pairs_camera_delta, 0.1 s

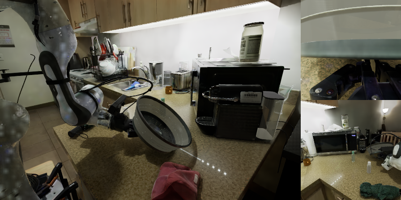R 3 131 643, 97 25 -8, -16 33 -93, 10. Camera 400, -4 -94 -33

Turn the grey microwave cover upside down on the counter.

position x=+0 y=-3 z=+1 rotation rx=+0.3 ry=-0.4 rz=+0.0 grip=-10
